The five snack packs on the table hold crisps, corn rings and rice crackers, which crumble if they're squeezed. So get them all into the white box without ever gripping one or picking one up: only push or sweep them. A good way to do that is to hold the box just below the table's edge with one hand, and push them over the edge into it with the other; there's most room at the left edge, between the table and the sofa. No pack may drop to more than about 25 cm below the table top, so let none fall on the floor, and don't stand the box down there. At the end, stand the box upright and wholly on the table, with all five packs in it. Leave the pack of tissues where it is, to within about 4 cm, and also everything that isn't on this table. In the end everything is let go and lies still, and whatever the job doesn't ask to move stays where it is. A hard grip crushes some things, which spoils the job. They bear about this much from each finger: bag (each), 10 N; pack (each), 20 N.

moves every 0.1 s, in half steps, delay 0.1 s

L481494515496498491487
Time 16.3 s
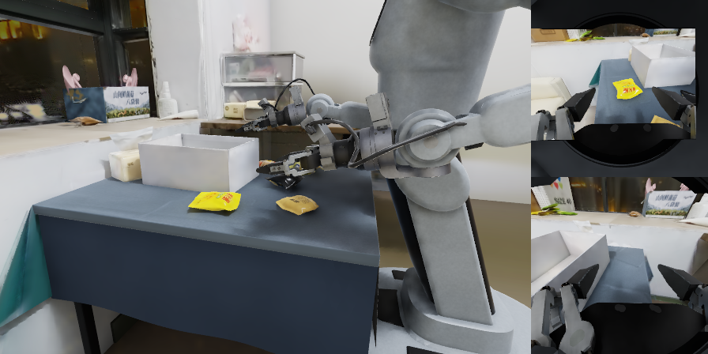C516 R476532522405527516515497599099e634528488 L500534401413525542543500590099e642485336

L464488531491498482487
L449466546494498481491e438580486
L447464547492498480500e413600489
L445466550492500480500
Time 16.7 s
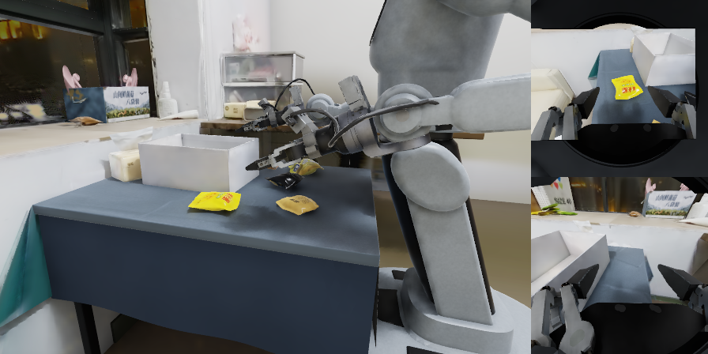C516 R476532522405527516515497599099e634528488 L494535406417540538541499591087e634496335

L443466549494498481500
L443470549493496483500
L444474552491500486500e168508349
L445494546485500481500e159478389
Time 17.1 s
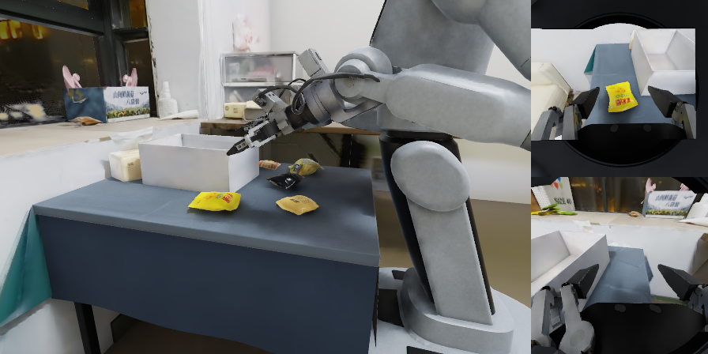C516 R476532522405527516515497599099e634528488 L484529416422552536539495592087e603514331

L436500541481498479500e189472456
L429500538481498481500e242472506
L424494537483498485500e298474538
L428490539489498490500
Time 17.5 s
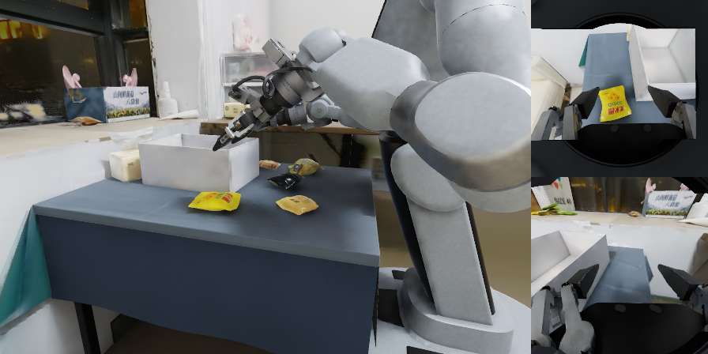C516 R476532522405527516515497599099e634528488 L474529426431565531538497593087e553512323

L439498543494498490500
L441502544495498488500e402478551
L440502541494498490500e407468549
L437498539494496490500
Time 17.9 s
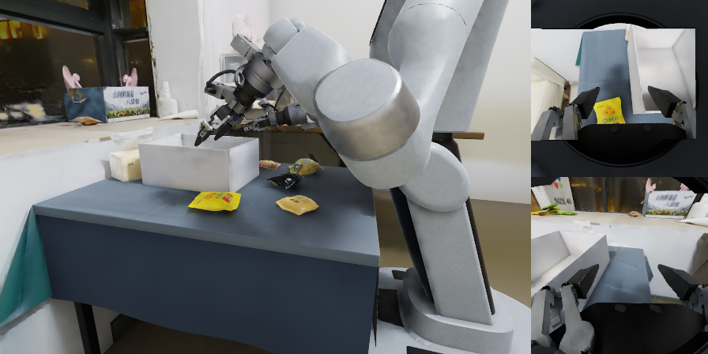C516 R476532522405527516515497599099e634528488 L462529435436572527537498593087e530508334

L442502542495498488500
L440502541495498488500e427462550
L440504539494496490500e430454549
L439504540494496490500
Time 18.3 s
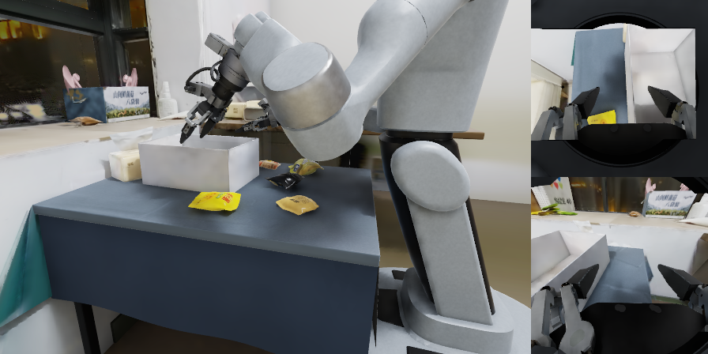C516 R476532522405527516515497599099e634528488 L452529444442578524536498593087e516503344

L443506540494498490500
L453522530496498491500e457460534
L466538518497498494500e468466517
L482532504496498495500
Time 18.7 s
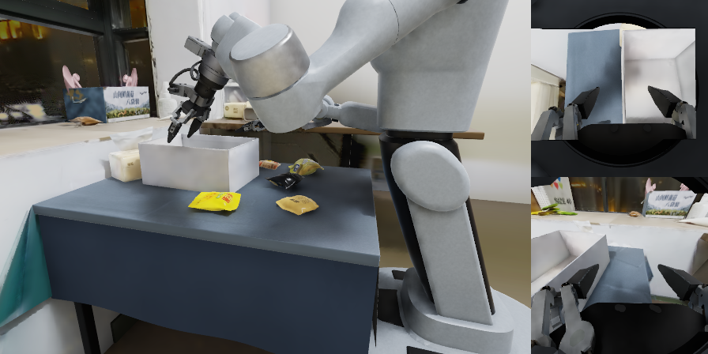C516 R476532522405527516515497599099e634528488 L442532452447582522535498594087e507496353

L491528500
L496528503e489476490
L502534501e486468484
L497518494
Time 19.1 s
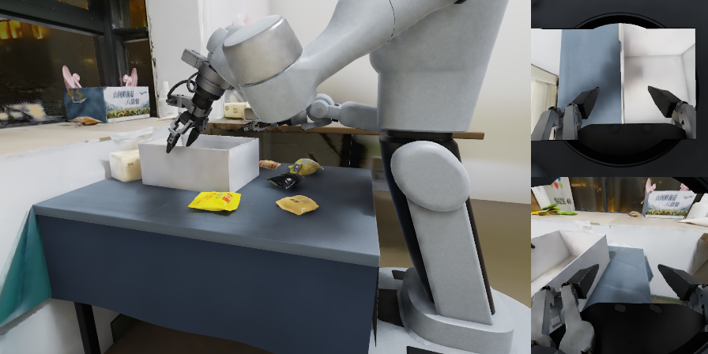C516 R476532522405527516515497599099e634528488 L441539453448583520535499594087e504493353

L496514495
L496514495e488472489
L498518495e484462487
L495514493
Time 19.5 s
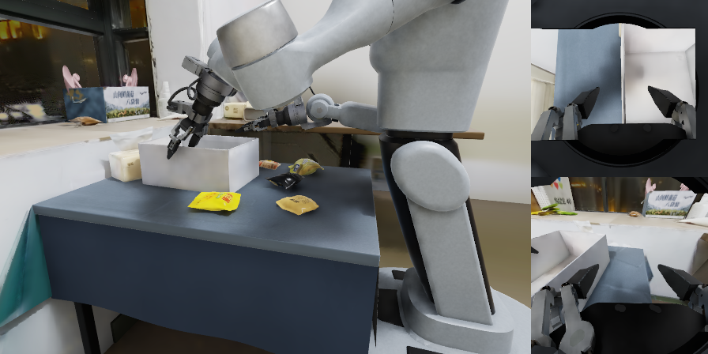C516 R476532522405527516515497599099e634528488 L441542453448583520535499594087e503489351

L497514496
L497516496e489472494
L497514496e485464494
L494502495
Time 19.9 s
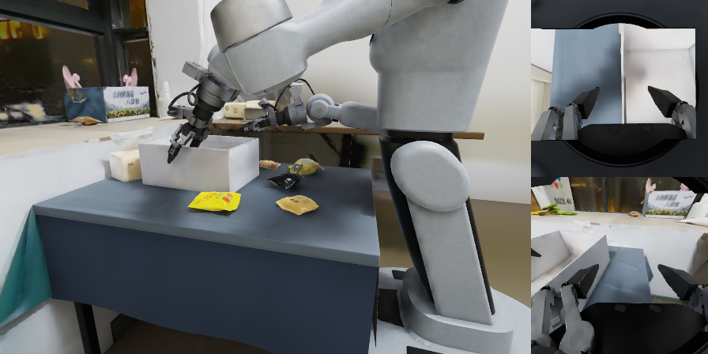C516 R476532522405527516515497599099e634528488 L441545453449583520535499594087e501485350

L496498495
hold
hold
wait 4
R500500500500500500460 L500500500500500500460
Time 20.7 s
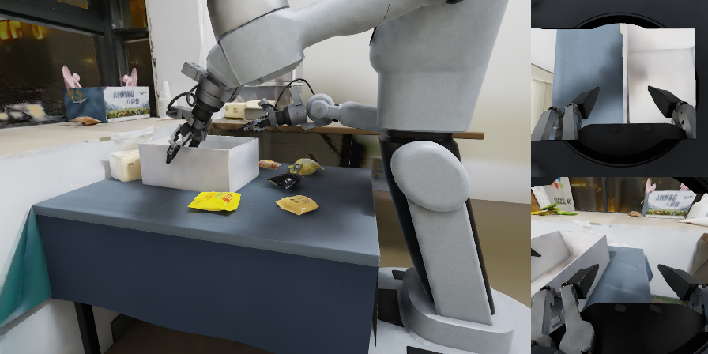C516 R476532522405527516515497599099e634528488 L441545452448583520535499594087e500482350

R500500500500500500460 L500500500500500500460
R500500500500500500460 L500500500500500500460
R500500500500500500478 L500500500500500500460
R500500500500500500490 L500500500500500500460
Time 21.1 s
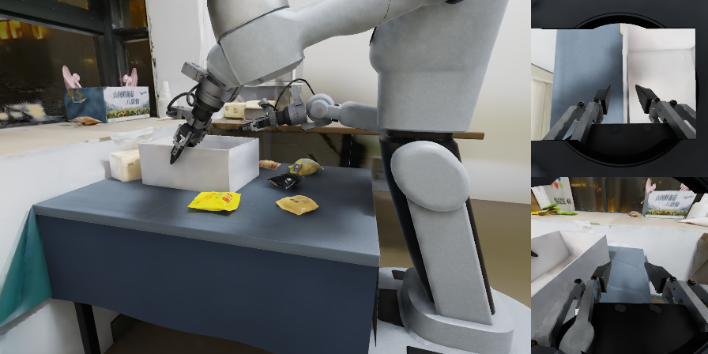C516 R476532522405527516515497599056e634528488 L441545452448583520535499594040e500482350

L500500500500500500467
L500500500500500500483
hold
hold
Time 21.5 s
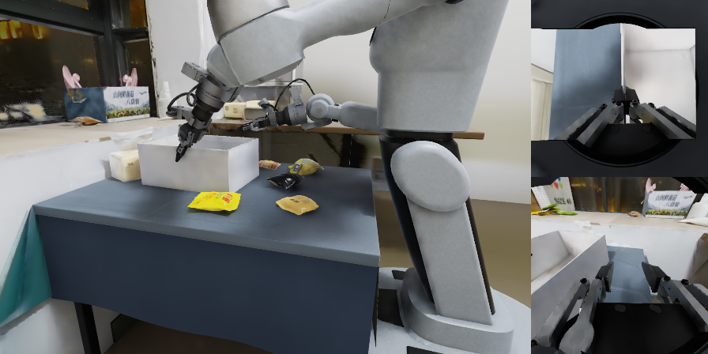C516 R476532522405527516515497599050e634528488 L441545452448583520535499594003e500482350

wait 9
L499476497
L501450494
Re509492539 L501430494
Re512490547 L501420498e483438485
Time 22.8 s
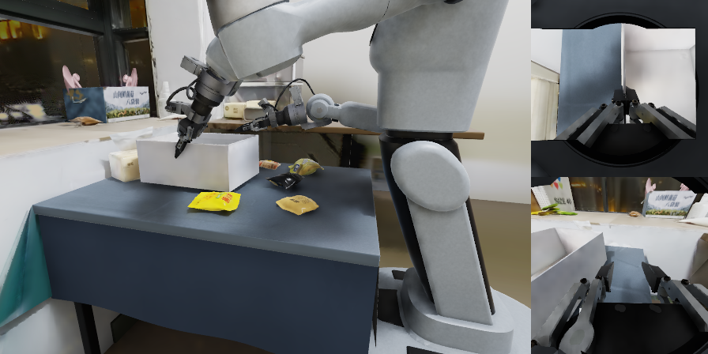C516 R476532522405527516516497599050e634528489 L441540450449584518534500594003e499479348

L505438478e491434466
L504452457
Re508490536 L514480442502500501498
Re509488543 L518490444
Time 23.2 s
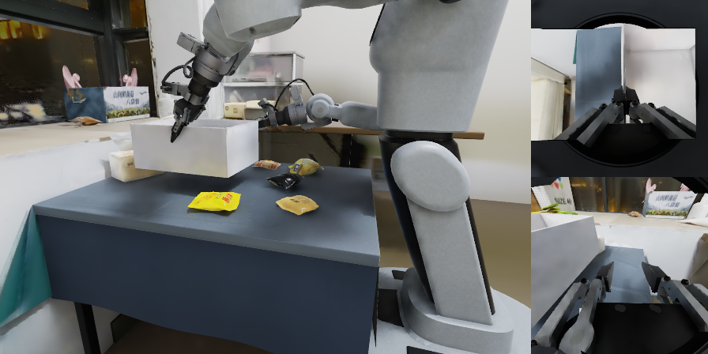C516 R475532522405526516516497599050e635527493 L442530442448583518534500594003e500470341

L517494441e528464438
L517496441502500501498e529460440
L515494440
Re505492530 L517494441
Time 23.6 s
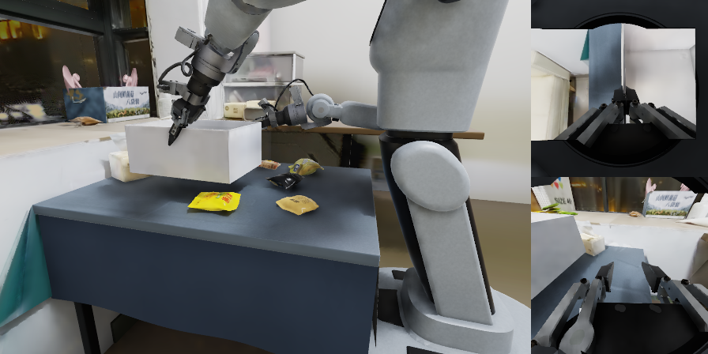C516 R476532522405527516515497599050e636526497 L444530429448583518533500594003e506464328

Re506490532 L516496438
L516498438503500499498
L517498441
L515496440
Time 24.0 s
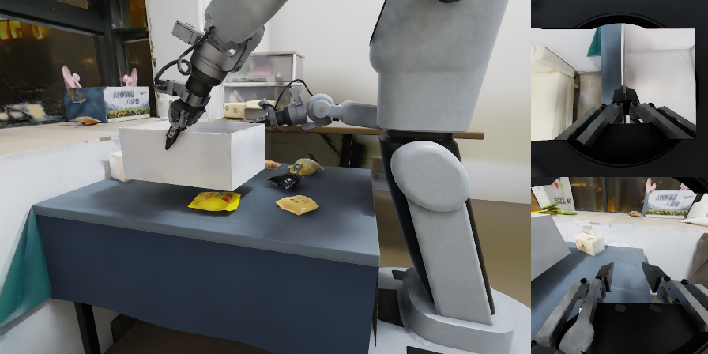C516 R476532522405527516515497599050e637525500 L447530415448583518532500595003e515461317

L515494440500500500498
L515496440e552474457
R499506477502486496500e504486540 L514496442
R498512452506472492500e504478565 L514496438502500501498
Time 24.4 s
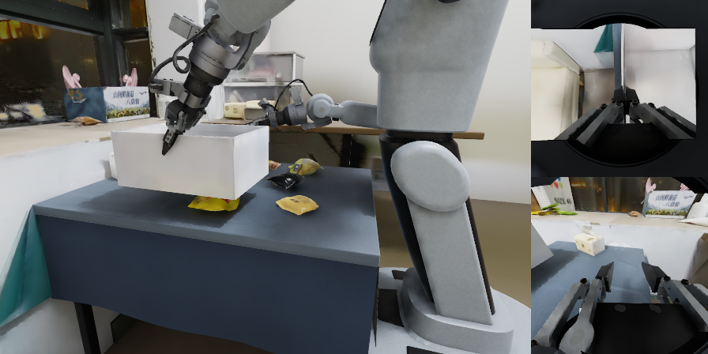C516 R475532521405527514514497599050e637524502 L450530401448583518532500595003e526457307

R498516443508466488500 L512494437
R497518440506466488500 L514498438
R498516443507464490500 L516500438503498499498
R498516443507464490500 L516500438
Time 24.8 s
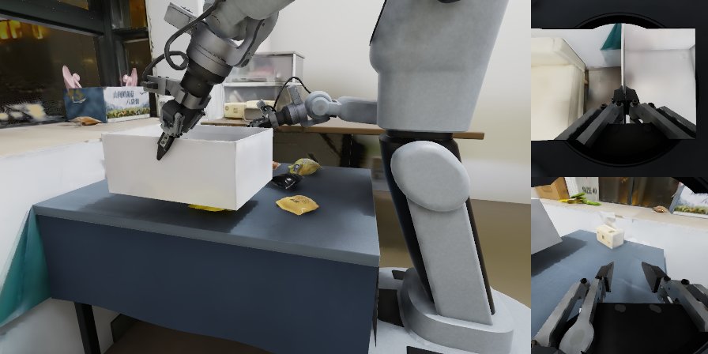C516 R475535509406533493490492599050e636520515 L452529387447583518531500595003e539453299

R498518443508466488500 L516500438
R497516440508466488500 L515500436
R499516441507466490500 L515500436
R497518445507466490500e454472559 L512500437
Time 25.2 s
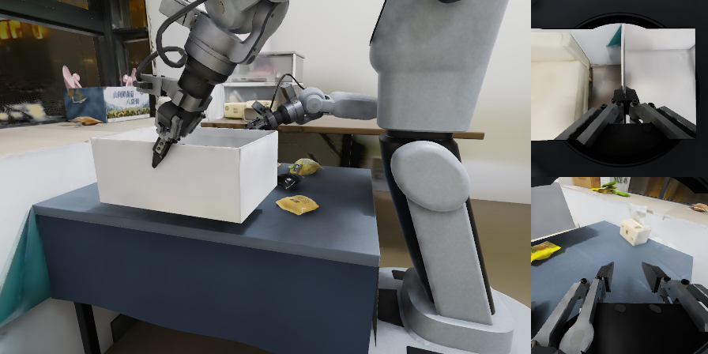C516 R474538496413541472464489593050e630516526 L454529373447583518530499595003e552449294

R497520445508466488500e446472557 L513500435500498500498
R497518445508464488500 L513500432
R498518443508464488500 L513500435
R496520446508466488500 L512500434
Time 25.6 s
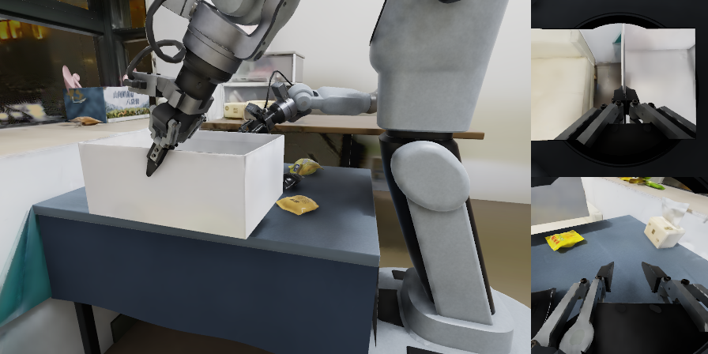C516 R474541484426549453441488580050e619511536 L457529360447583517530500595003e564444292

R497518445507466490500 L511500431e543458500
R497518445507466490500 L511500431500498500498e539452502
R496518442508466488500 L509498430
R496518442508466488500 L511498431
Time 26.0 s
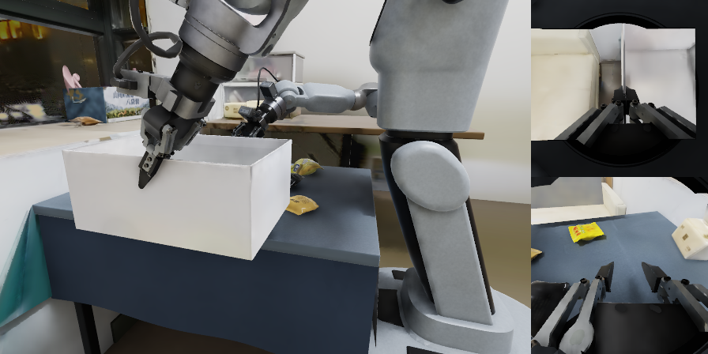C516 R474544472444556440422489562050e604509540 L460529346447583517530500596003e574438292

R496516442507466490500 L510506433502496501498
R495518444507466490500 L510516433e514458507
R495518444507466490500 L510538451e492462507
R495518444508466488500 L507552461
